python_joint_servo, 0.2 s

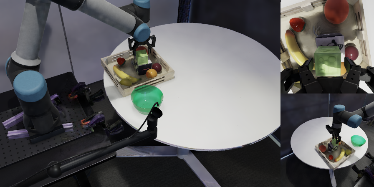R joints -176 -64 105 -131 -90 -72, 569 171 136, 0 0 -100, 97 -25 0, 65. Camera -17 -952 1096, 32 63 -70, 89 -46 -1
arm.servo_j([-3.078, -1.126, 1.840, -2.284, -1.568, -1.257])
arm.gripper.move(0.065)

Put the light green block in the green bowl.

arm.servo_j([-3.078, -1.094, 1.861, -2.335, -1.568, -1.253])
